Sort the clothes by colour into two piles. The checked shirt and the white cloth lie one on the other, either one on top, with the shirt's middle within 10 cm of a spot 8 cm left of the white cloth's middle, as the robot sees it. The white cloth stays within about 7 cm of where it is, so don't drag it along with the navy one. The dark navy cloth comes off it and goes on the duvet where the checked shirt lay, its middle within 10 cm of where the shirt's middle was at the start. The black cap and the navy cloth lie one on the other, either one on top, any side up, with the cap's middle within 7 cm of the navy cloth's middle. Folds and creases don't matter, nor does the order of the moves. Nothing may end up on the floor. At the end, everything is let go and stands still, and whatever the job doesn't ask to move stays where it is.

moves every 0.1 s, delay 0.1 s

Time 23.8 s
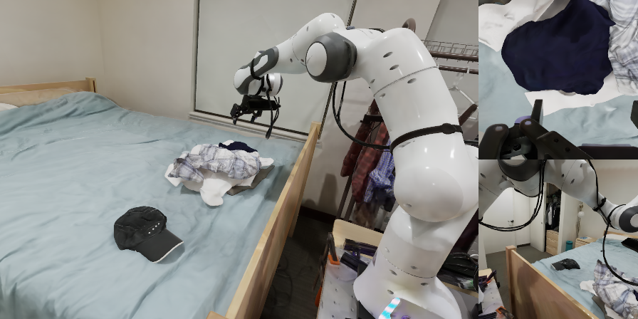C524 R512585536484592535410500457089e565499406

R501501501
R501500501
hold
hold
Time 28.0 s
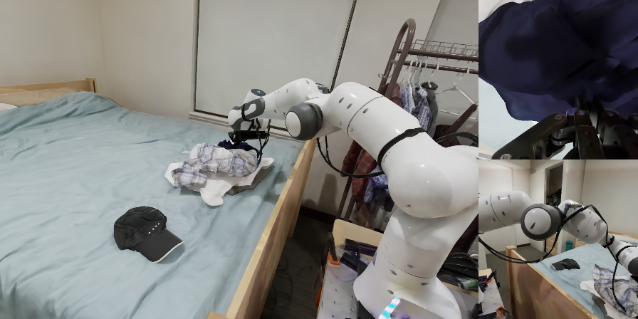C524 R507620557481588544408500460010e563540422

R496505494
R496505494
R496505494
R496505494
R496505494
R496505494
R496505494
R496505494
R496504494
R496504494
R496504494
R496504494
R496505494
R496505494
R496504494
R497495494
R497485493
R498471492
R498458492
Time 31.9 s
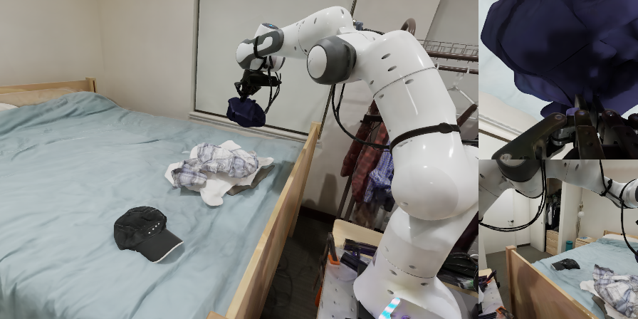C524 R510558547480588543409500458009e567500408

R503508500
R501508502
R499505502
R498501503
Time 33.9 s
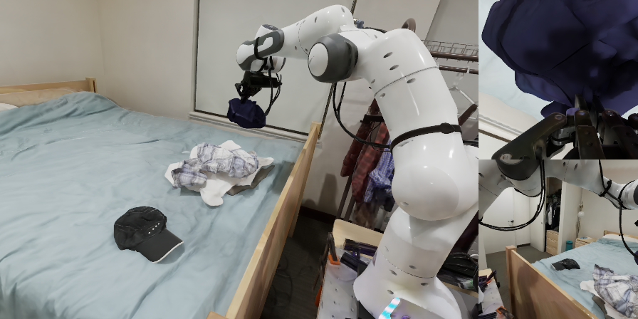C524 R510559546481588543409500458009e567499407

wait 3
R499501490499499499491
R497501481499498499491
R495502467498496499491
R493502453497495499491
R495500451498494499491
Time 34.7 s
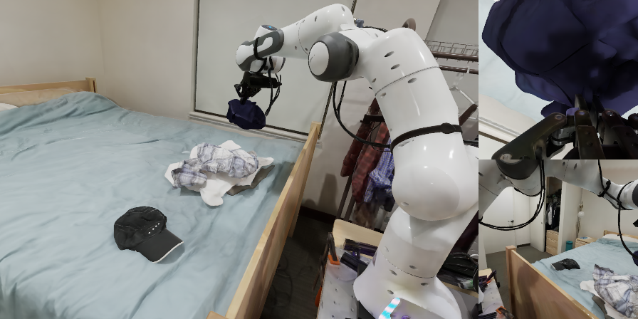C524 R509560544481589542410501457009e567498406

R496499446498493499491
R498499442499493499491
R498501438499492498491
R500501447499493499491
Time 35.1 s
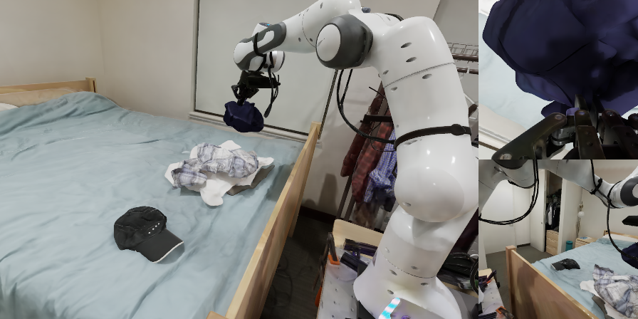C524 R506561532481590539411501453009e568491399

R500502445499492499491
R501502445499492499491
R501502441499491499491
R501502449500493499491
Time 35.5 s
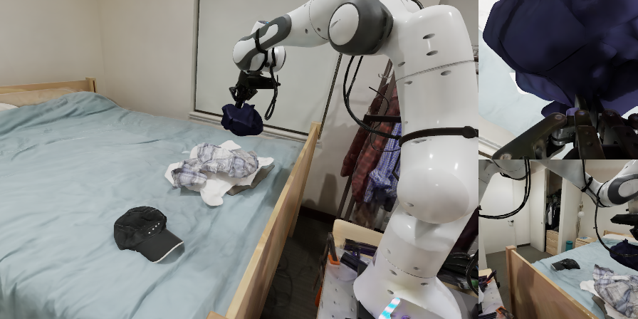C524 R504561520480591536414501449009e570484392

R501501447500492499491
R500502445500492499491
R500502441500492499491
R501502450500493500491
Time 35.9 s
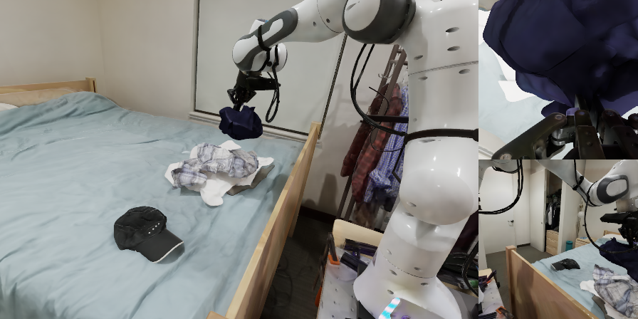C524 R502562508480592533417502444009e573478385

R501501448500493500491
R501502447500493500491
R500502442499493500491
R501502451500494500491
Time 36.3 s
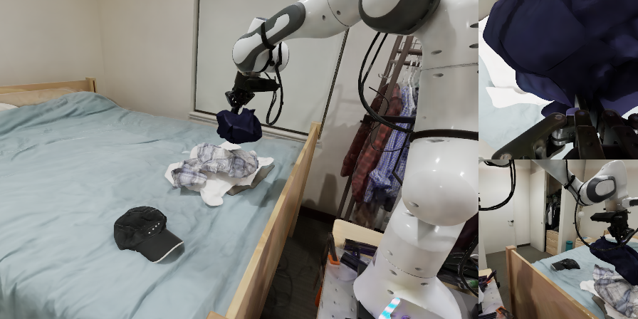C524 R500562496480593530421503439009e576474379

R501502449500494500491
R501502448500494500491
R500503443499494500491
R500502451500495501491
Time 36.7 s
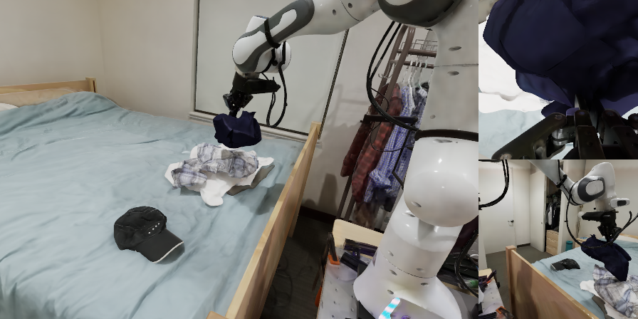C524 R498563482480594527425503433009e580471373

R500504450499495501491
R501506448499494500491
R501508444499493500491
R502507452499494500491
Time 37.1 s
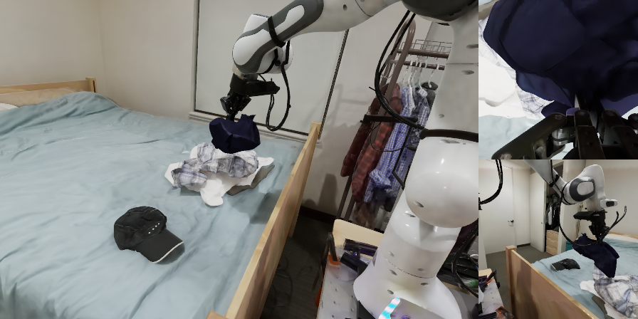C524 R497564472479595524429503430009e583469369

R502509451499495500491
R503512450499494500491
R502515446499494500491
R503513455500495500491
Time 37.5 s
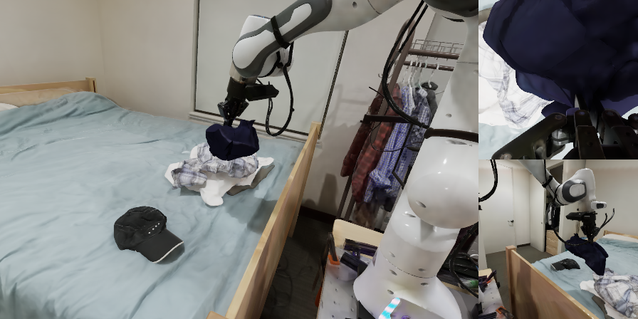C524 R495566460480596521433502426009e585467364

R503515455500496501491
R503518454500496501491
R503522450500496501491
R503518458500497501491
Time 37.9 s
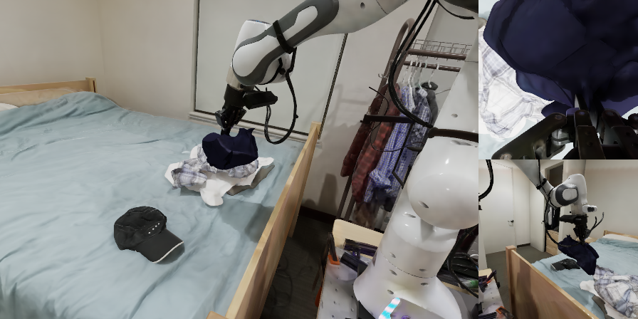C524 R494571449481596519437502423009e587467361

R504520458500497501491
R504523458500496501491
R504527455500496501491
R505522461500497502491
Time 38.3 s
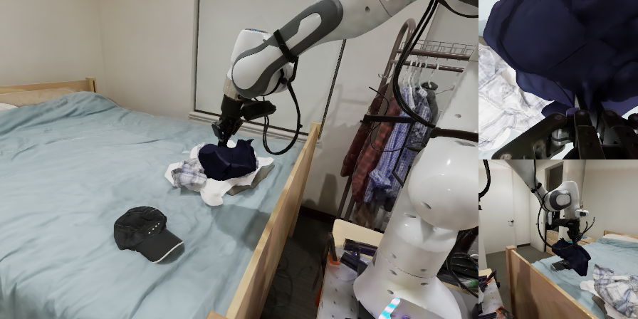C524 R492577439481597517440502420009e588466359

R505524461500496502491
R506526461500496501491
R506530458500496501491
R506524464500497501491
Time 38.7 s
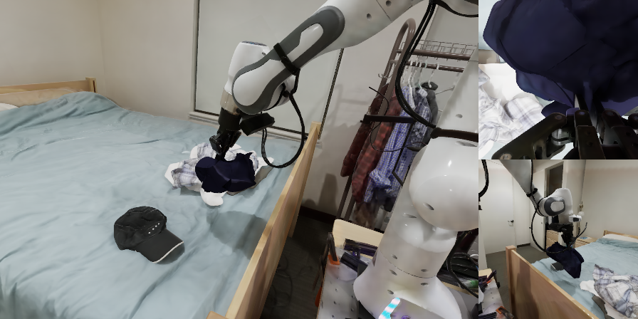C524 R492586428481597515444502417009e587466359

R505527465500497501491
R504530465500496501491
R504534464499495501491
R503539465499495500491
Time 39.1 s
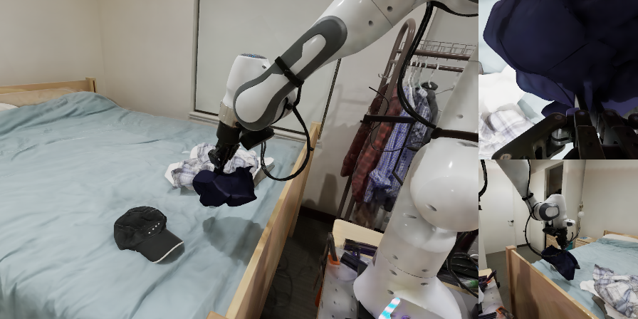C524 R492592420481597513446501416009e586466358

R503541468499496500491
R503540473
R503539478
R504539483
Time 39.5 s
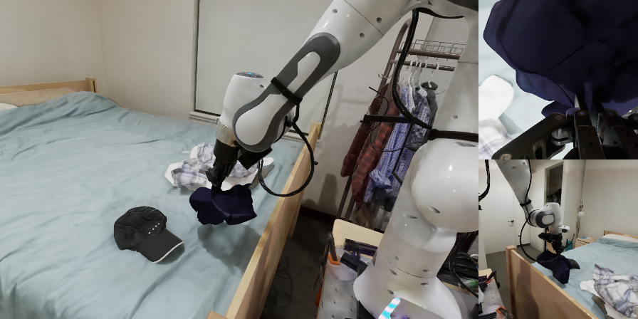C524 R491603412482598511450501413009e581468360

R505538486
R505537489
R507535491
R507531493
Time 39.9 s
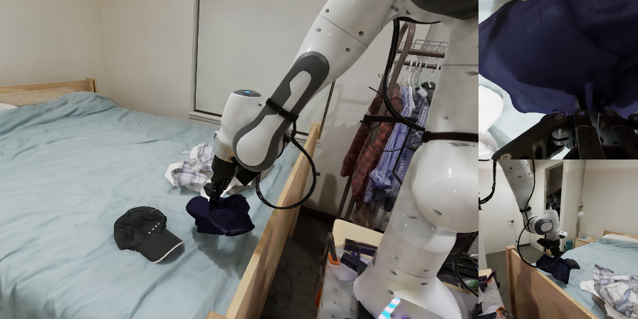C524 R490613409481598512451501413009e574470364

R509523494
R510520496
R509516497
R508515498
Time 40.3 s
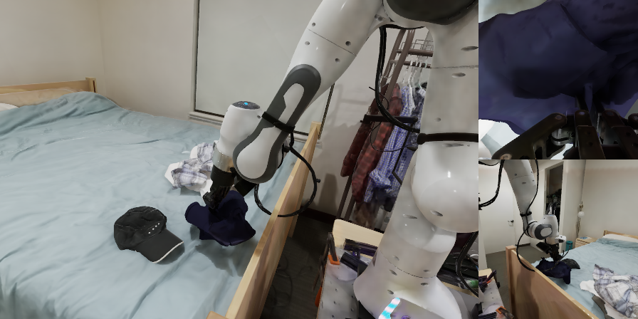C524 R490619408481598511451500413009e570472366

R508514498
R508515498
R508516498
R509516498
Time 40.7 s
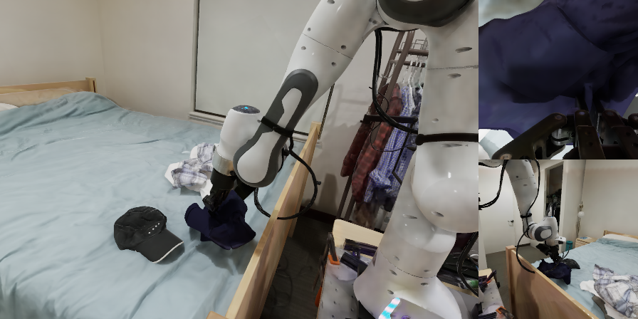C524 R490621408481597511451500413009e568473367

R509514499
R509512499
R509510500
R509509500
